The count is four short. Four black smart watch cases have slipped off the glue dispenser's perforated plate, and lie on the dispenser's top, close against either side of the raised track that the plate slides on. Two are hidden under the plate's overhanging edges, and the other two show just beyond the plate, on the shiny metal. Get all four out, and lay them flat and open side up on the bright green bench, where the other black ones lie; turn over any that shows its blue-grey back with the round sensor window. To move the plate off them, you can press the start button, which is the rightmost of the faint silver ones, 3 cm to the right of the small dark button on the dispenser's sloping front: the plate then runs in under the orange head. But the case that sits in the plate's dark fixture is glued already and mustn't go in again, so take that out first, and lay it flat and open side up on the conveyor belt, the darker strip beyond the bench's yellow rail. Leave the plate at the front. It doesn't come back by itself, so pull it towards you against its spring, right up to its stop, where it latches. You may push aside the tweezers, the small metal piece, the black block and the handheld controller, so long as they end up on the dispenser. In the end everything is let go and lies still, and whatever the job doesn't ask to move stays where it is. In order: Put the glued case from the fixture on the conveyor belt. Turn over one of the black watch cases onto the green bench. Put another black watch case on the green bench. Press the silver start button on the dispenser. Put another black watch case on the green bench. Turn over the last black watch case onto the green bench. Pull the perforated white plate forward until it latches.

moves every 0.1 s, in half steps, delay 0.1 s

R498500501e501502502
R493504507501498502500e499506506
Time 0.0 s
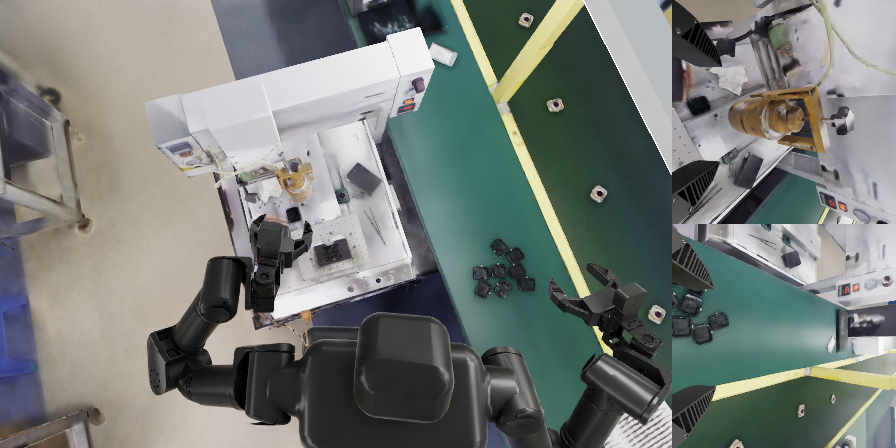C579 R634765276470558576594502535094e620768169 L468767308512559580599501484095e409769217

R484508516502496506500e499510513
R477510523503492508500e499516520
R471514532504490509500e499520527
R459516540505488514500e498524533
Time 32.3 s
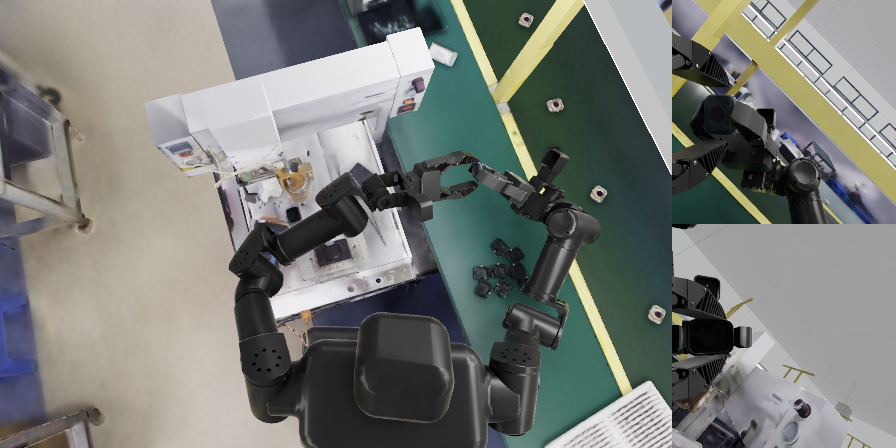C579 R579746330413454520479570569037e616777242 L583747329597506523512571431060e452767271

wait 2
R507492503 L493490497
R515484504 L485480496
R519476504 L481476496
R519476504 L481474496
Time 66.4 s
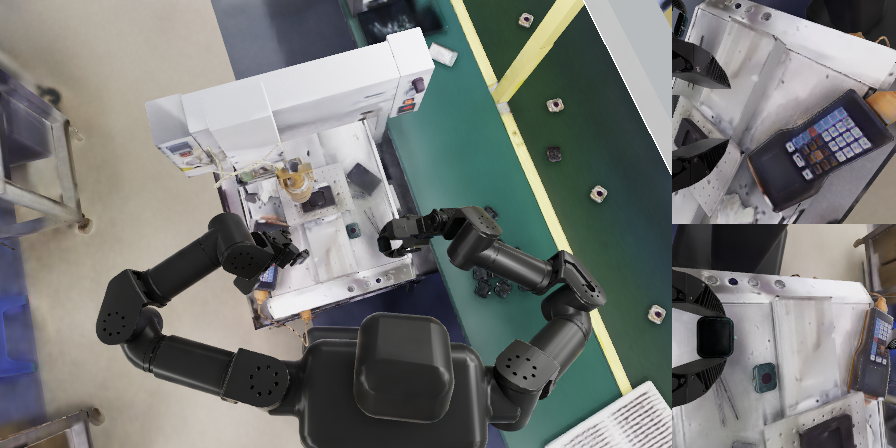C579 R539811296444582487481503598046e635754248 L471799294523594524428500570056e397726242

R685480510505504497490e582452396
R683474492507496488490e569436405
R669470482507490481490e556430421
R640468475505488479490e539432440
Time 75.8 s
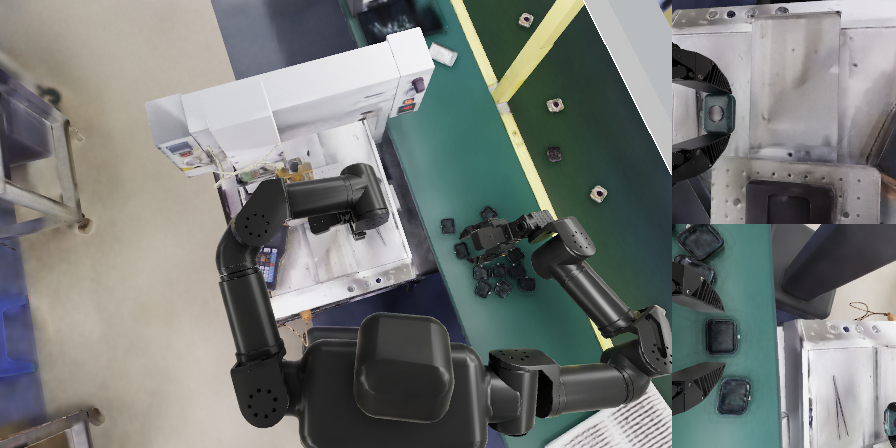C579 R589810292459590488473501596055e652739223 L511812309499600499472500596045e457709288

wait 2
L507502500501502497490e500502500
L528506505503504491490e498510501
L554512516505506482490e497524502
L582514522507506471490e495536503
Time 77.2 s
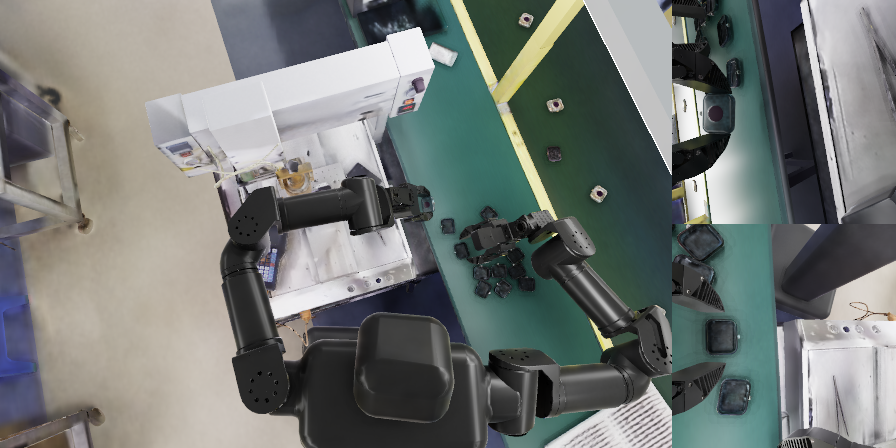C579 R589810292459590488473501596055e652739223 L570799324572568514492488599045e452735286

L567412520525514452490e484570477
L547412516526514456490e482566473
L525422512525512462490e484562472
L508432509526510468490e483556471
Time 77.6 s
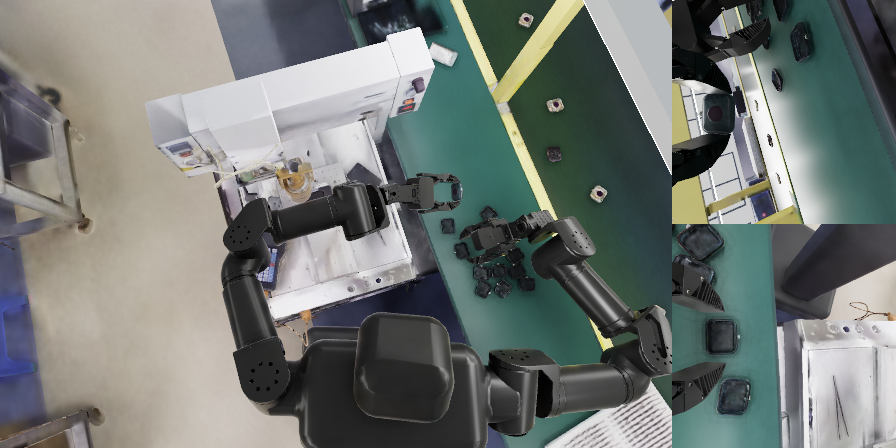C579 R589810292459590488473501596055e652739223 L581780328591538516496470595045e449748281

L496444505524508474490e484550472
L491456501521506481490e488542475
L488468501519506485490e490532478
L489480498515504490490e492524484
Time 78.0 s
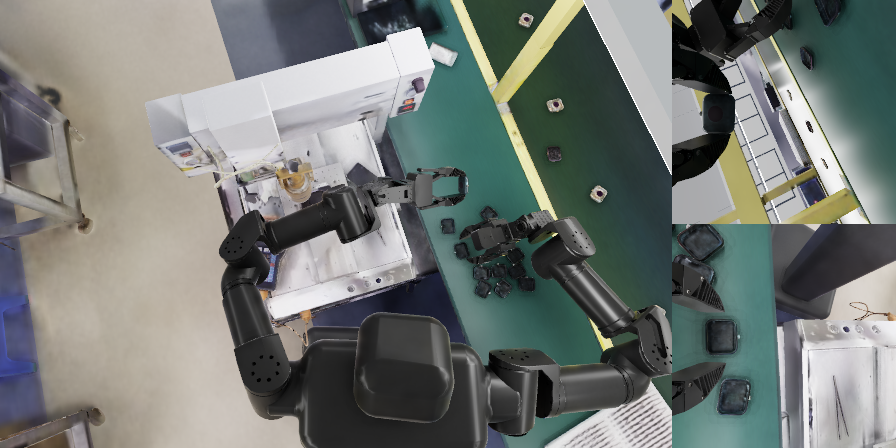C579 R589810292459590488473501596055e652739223 L581769327597521515497454589045e447756277

L489494505507500496490e493514490
L494498502e497506495
L497500502
L497502502
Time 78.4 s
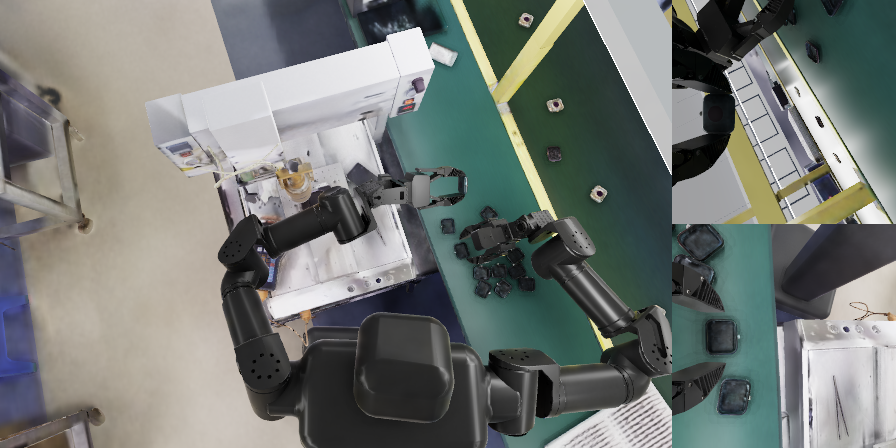C579 R589810292459590488473501596055e652739223 L580768328597519515496452588045e446759275

L497502502
L498502504
L498502504
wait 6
R501498509499504503500e498502501
R501490531494518509500e494514506
R503480558488538518500e487532513
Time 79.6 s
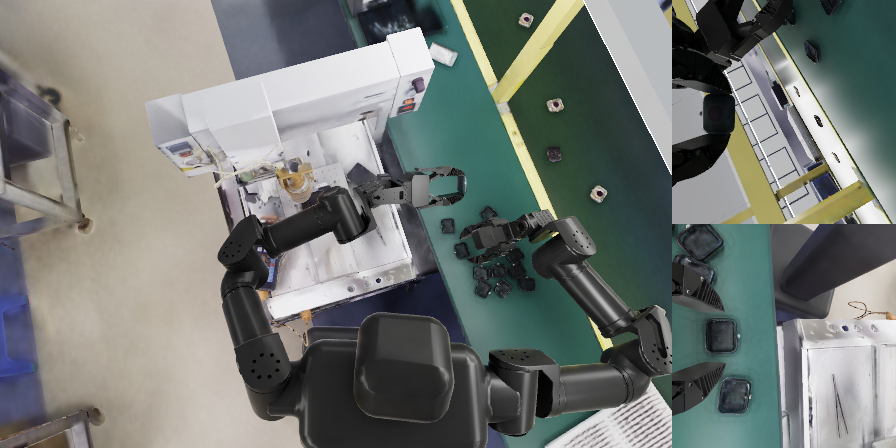C579 R589809294456589488478502597055e651741224 L580769328597519515496452588045e446759275

R503470580481552530500e480546521
R503462590473562542500e472556526
R501452594464566553500e464562532
R496440587457566565500e457564536
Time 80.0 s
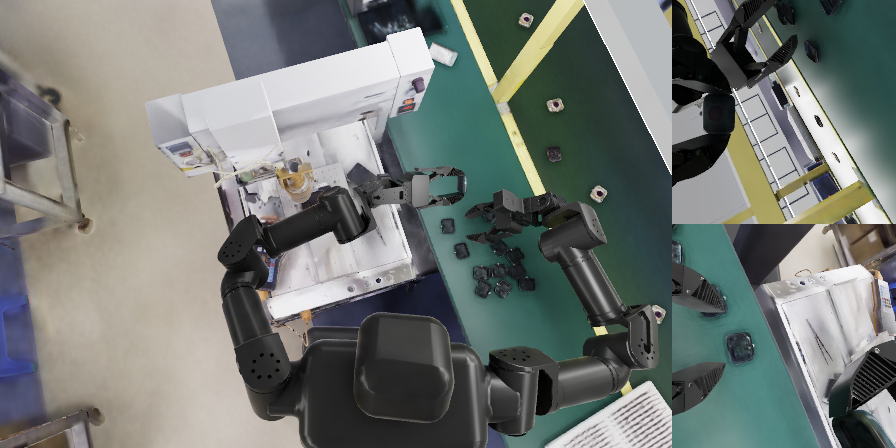C579 R588801311429570496516523596055e646751229 L580769328597519515496452588045e446759275

R490432579451560577500e451562538
R487426567447550586500e445560540
R486420555446540592500e442556539
R491418544451530591500e443548534
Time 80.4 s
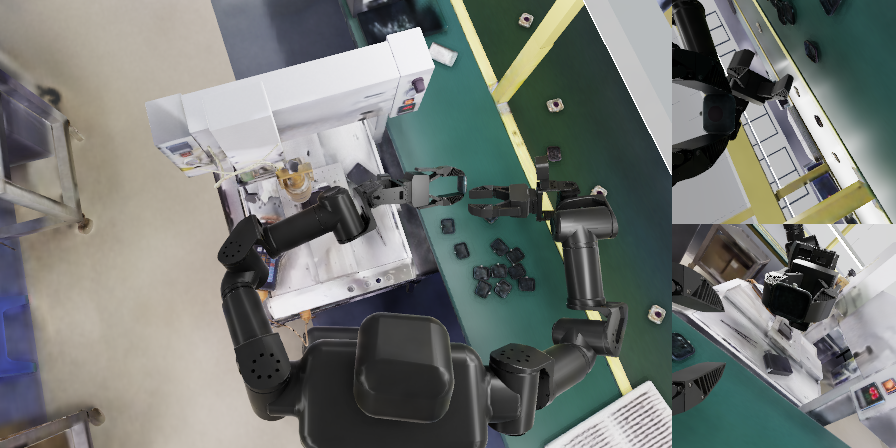C579 R585785324402517510519570569055e636763237 L580769328597519515496452588045e446759275

R499424534457522587500e447540529
R505436525467512576500e454532524
R508454516476506557500e463522520
R508472512485504534500e479512512
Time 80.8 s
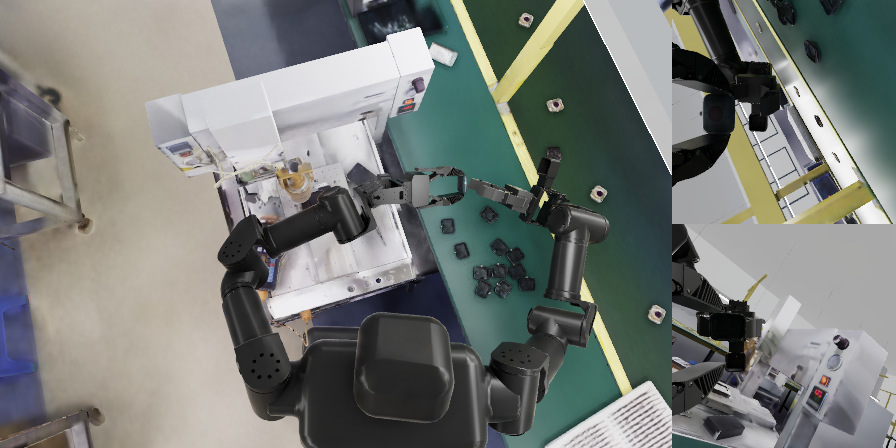C579 R585771329408468522481586548055e627769241 L580769328597519515496452588045e446759275

R503490505495502513500e491504504
hold
hold
hold
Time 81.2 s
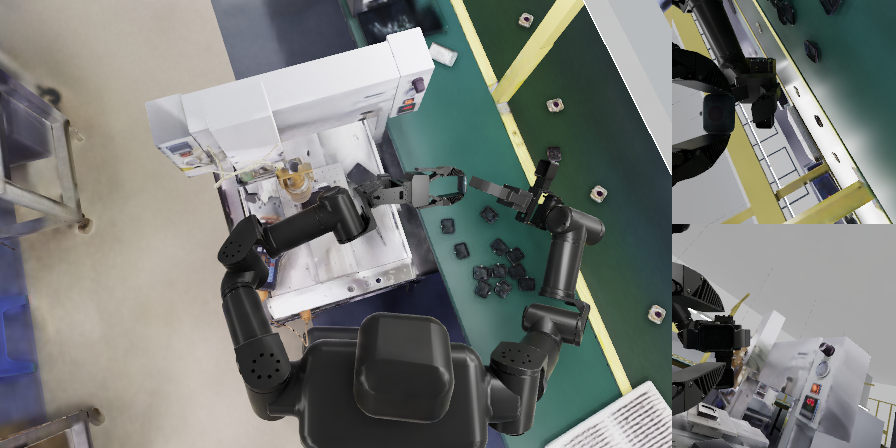C579 R585769330410463523477585546055e625771242 L580769328597519515496452588045e446759275

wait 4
R488500501500500500505
R477498498500500500505
R471494496
R481496496
R479496495
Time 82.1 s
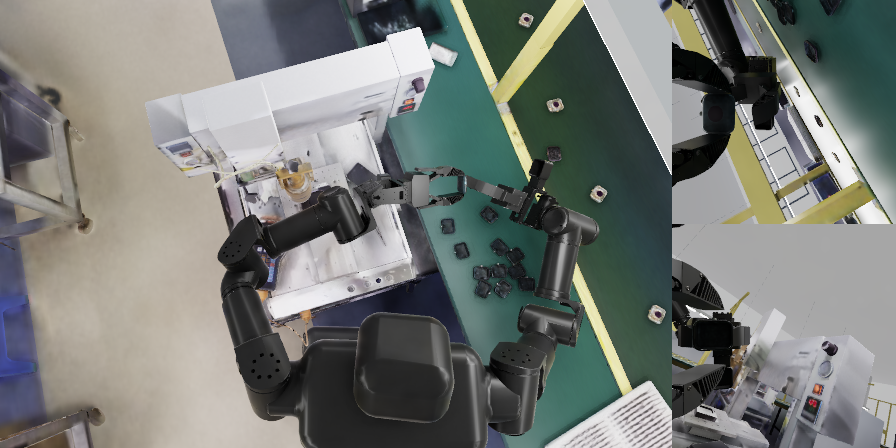C579 R581769330410463523477585547059e623773241 L580769328597519515496452588045e446759275

R477496494
R476494492e502504489
R479494495e508500490
R487502495
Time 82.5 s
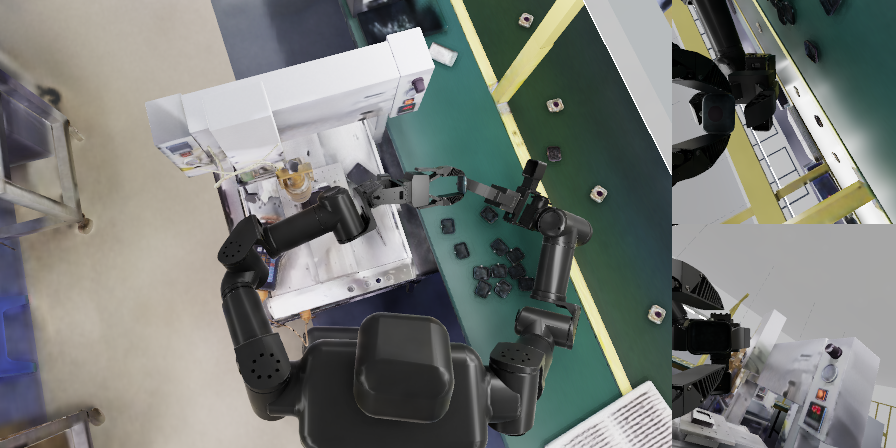C579 R576768329410462523477585547059e622774240 L580769328597519515496452588045e446759275

R493502497500500500460
R499500498500500500460
R499500498500500500460
R499500498500500500463
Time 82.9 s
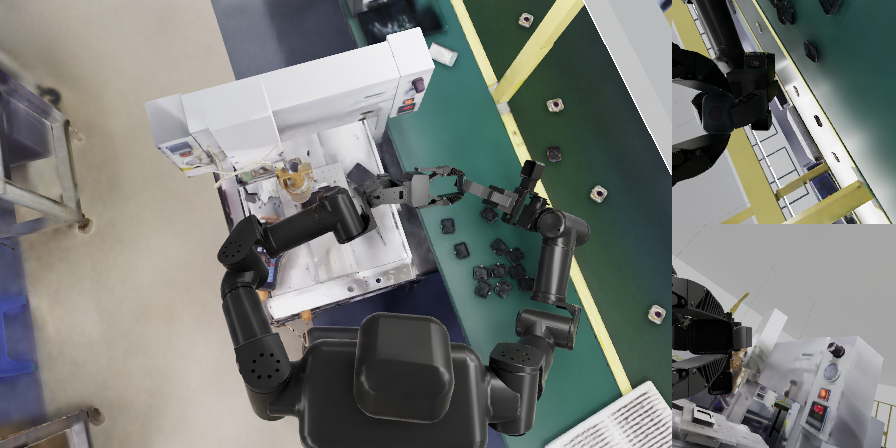C579 R576768329410463524477585547037e622774240 L579769328597519515496452588045e446759275

R499500498500498500463
R499500498500498500463
L502498499500500500516
L502498499500500500516
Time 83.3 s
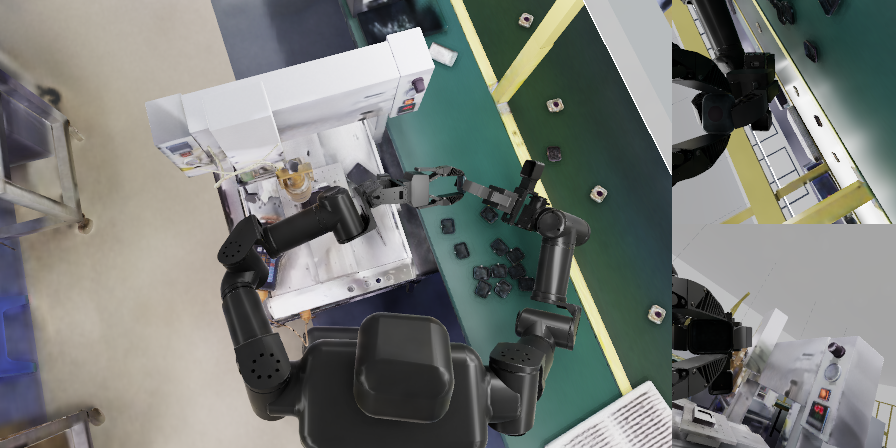C579 R576768329410463523477585547037e622774240 L579769328597519515496452588046e446759275

L501498497500500500514
L501498497500500500506
hold
hold
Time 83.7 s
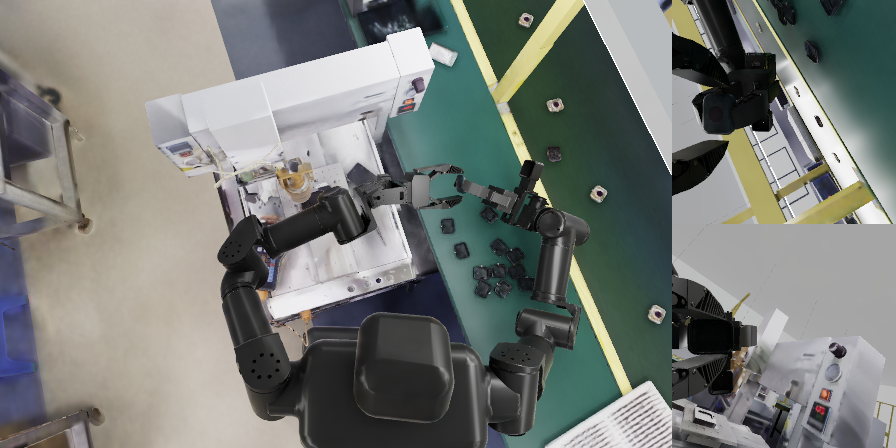C579 R575768328410463523476585547037e623774240 L580769328597519515496452588060e445758275

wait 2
R507492503 L493490500
R514486503 L487480499
R518480505 L484474498
R518480505 L483474497
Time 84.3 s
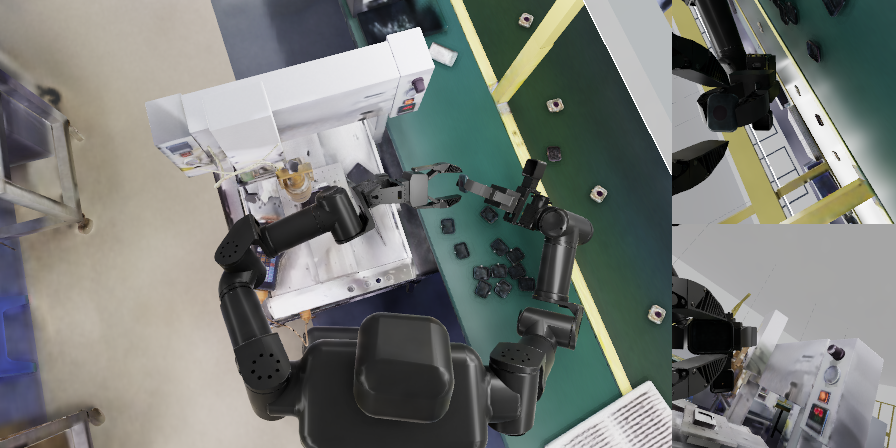C579 R577766329410463523476585546037e624773240 L578766328597519515495452588060e444757275

R519480504 L483474497
R519482504e523482499 L484474498
R511488502e521484495 L492484498
L497494499
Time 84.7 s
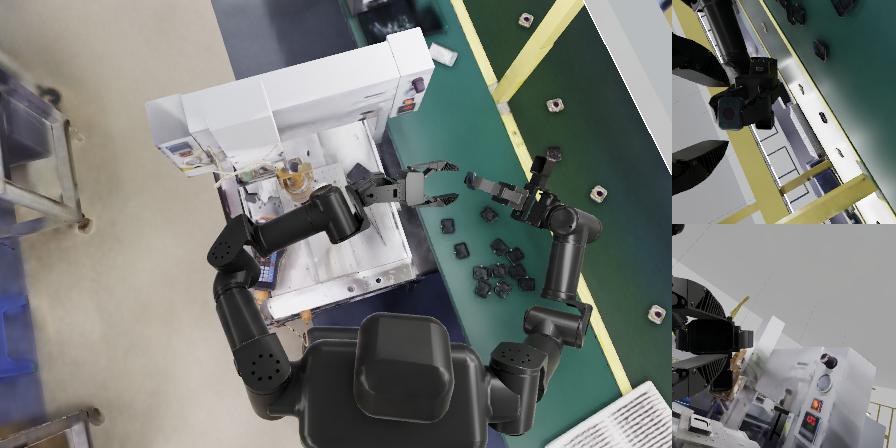C579 R581762329410462523476585547037e626771241 L575761327597519516495452587060e441756275

hold
hold
hold
R495508503499500496490e502498499
R482524505503498479490e506490506
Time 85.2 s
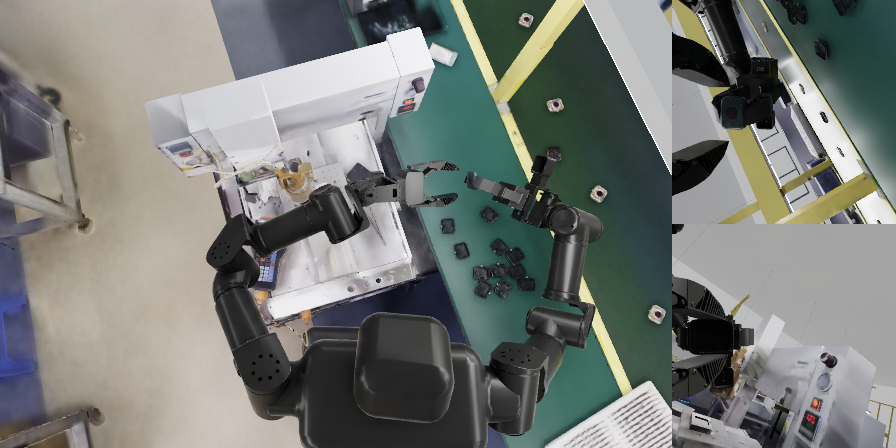C579 R580763329410464523477586546037e628769241 L575761327597519515496452588060e441755275

R468546507508494458490e514480510
R463566506513490441490e520470515
R471586507516488427490e524462518
R488598508522486418490e528456517
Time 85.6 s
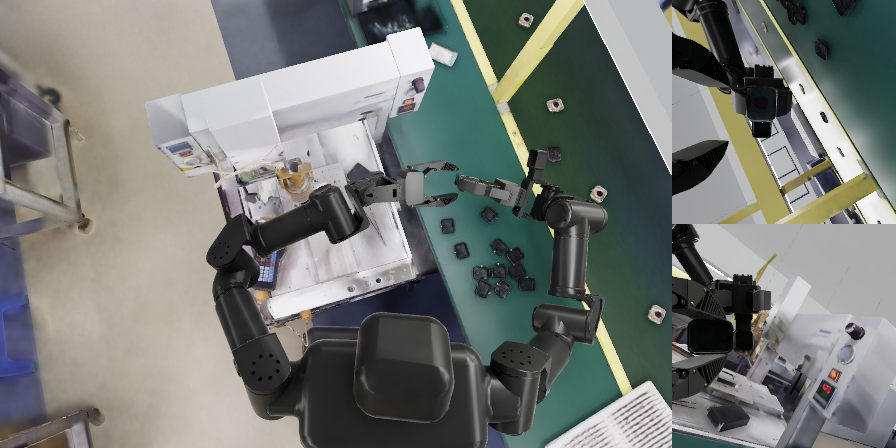C579 R574778331401502517511585552037e631764243 L575761327597519515496452588060e441755275

R514602510527484412490e530450516
R541600511529480411490e531448510
R564588512533478413490e532448508
R578572512532478418490e530450501
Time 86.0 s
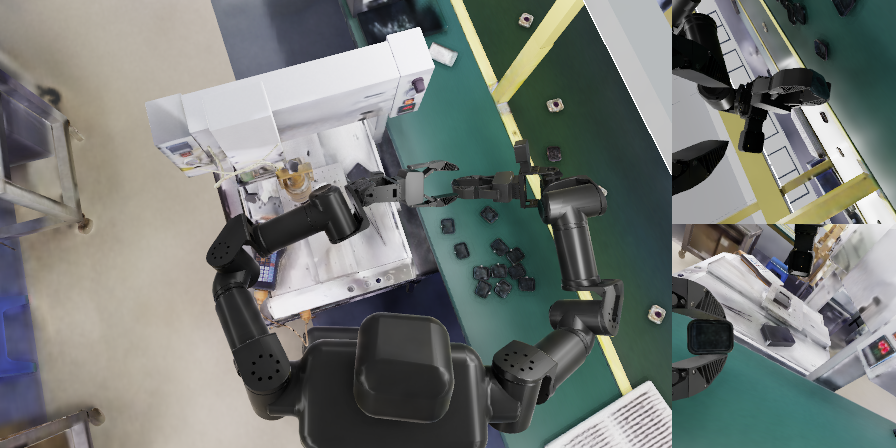C579 R584799334421560513549550571037e637754246 L575761327597519515496452588060e441755275

R583554512529476425490e527454497
R578536512527476436490e524460496
R564522510521480449490e519466492
R549514505516484463490e514476493
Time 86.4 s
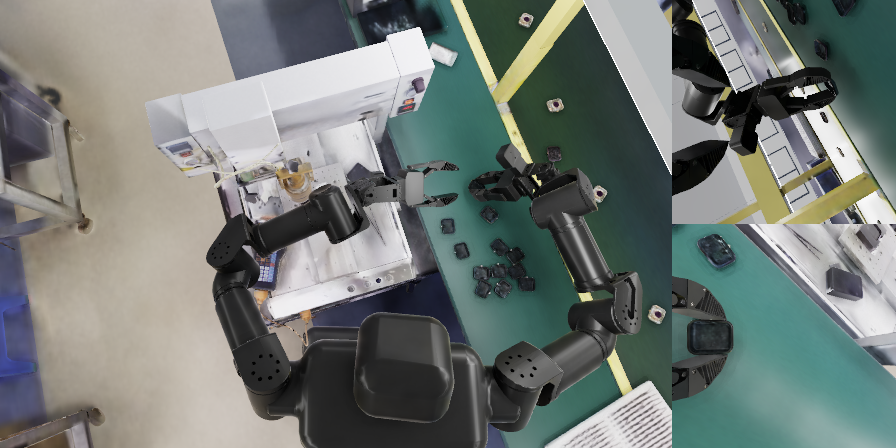C579 R601809337455588518552509585037e642746245 L575761327597519515496452588060e441755275

R527504504510490479490e508486494
R509500499503496493490e503494498
hold
hold
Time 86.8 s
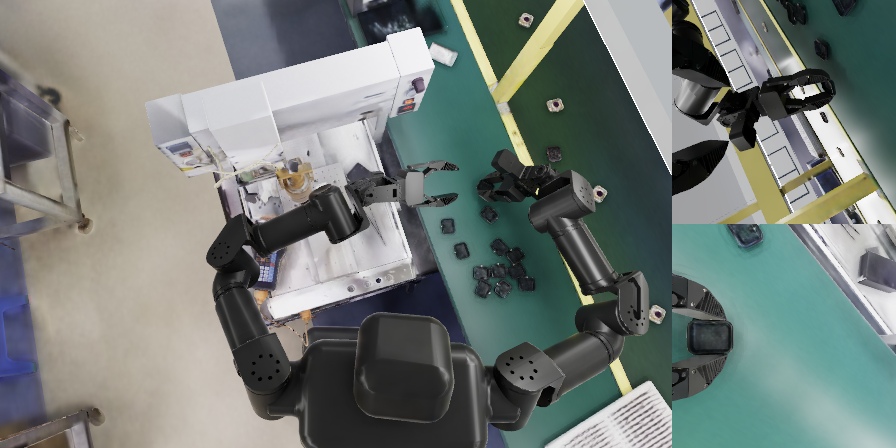C579 R604809337462590520549501587037e643744244 L575761327597519515496452588060e441755275

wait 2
R497508502
R495518503
R494524502
R496522501
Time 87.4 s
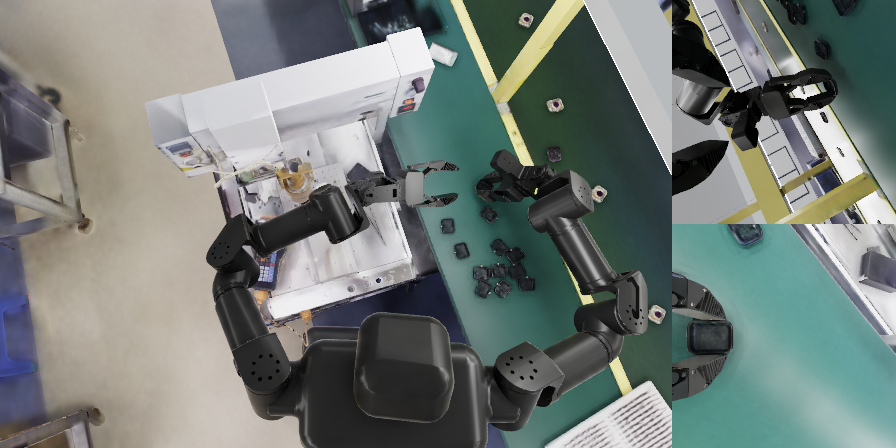C579 R604812338462590520548501587037e643744245 L575761327597519515496452588060e441755275

R497518502
R497516502
R496516501
R496510501500500500519
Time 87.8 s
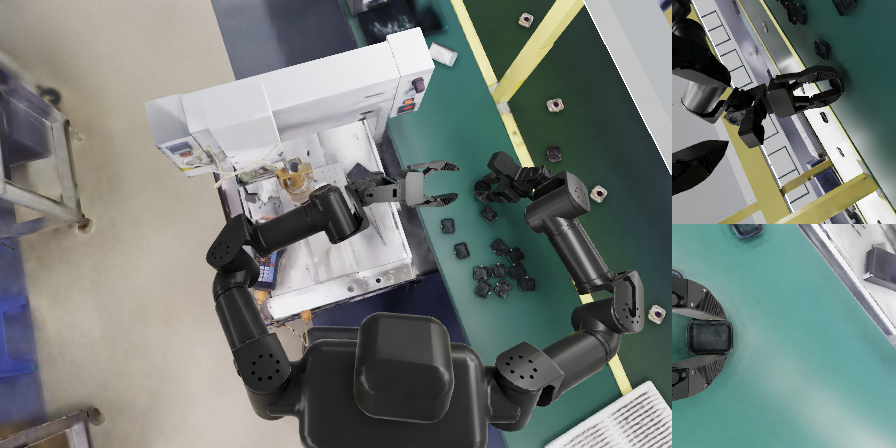C579 R604814338462590520548501587037e642746245 L575761327597519515496452588060e441755275

R497506499500500500519
R498502501500500500517
R498502501500500500508
hold
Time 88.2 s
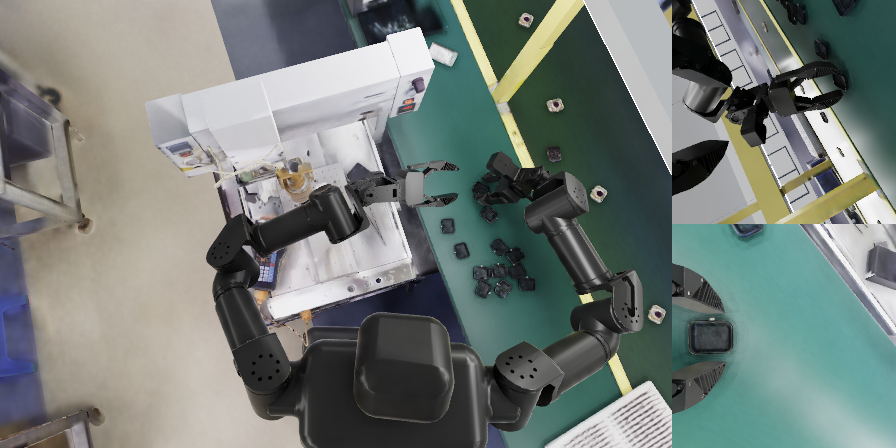C579 R603815338463591520548501587055e642746245 L575761327597519515496452588060e441755275

hold
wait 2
R502490499
R503478498
R504480499
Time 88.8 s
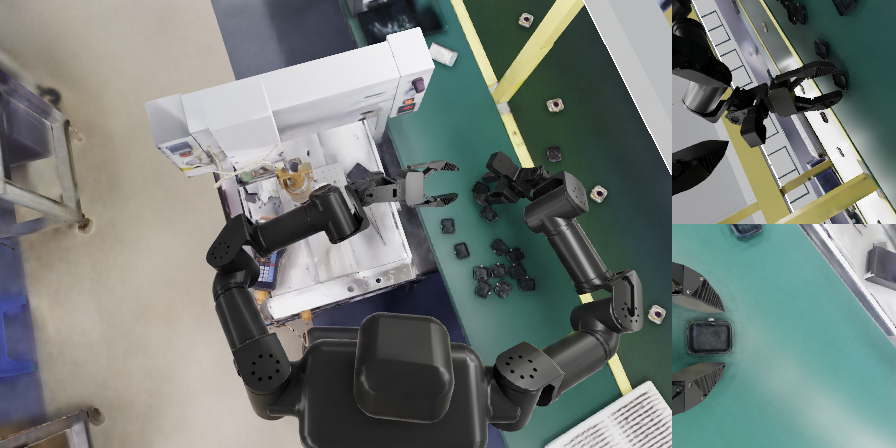C579 R603814338462591520548501588055e642746245 L575761327597519515496452588060e441755275

R506478498500500500529
R507474496500500500529
R506478498500502500522
R503490501500500500509
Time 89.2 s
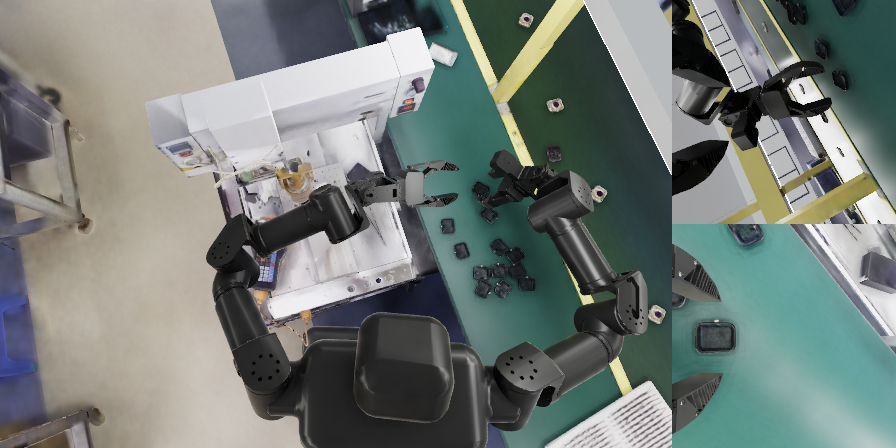C579 R604810338463591520549501587082e643744244 L575761327597519515496452588060e441755275

hold
hold
hold
hold
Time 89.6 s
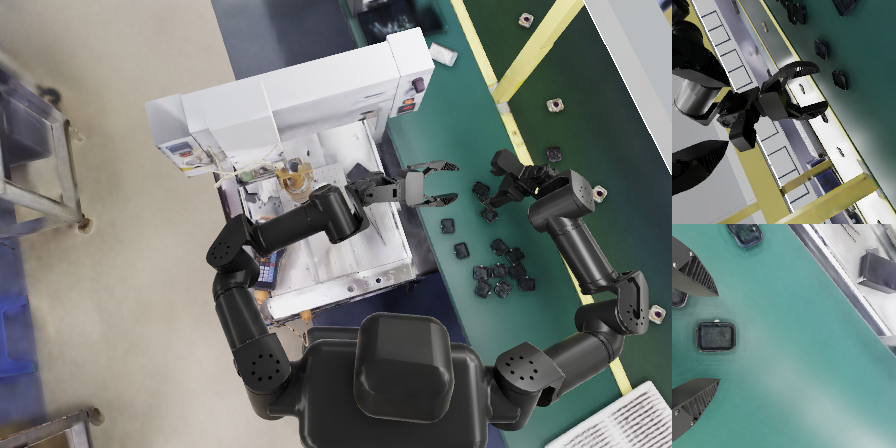C579 R604809338462591520548501588084e643744244 L574761327597519515496452588060e440755274

L497500502e497500499
L488498508495496496500e492500496
L478498517489488495500e483500492
L466500525484482494500e475500488
L454502529478478493500e468500485
L442510532475474495500e462498480
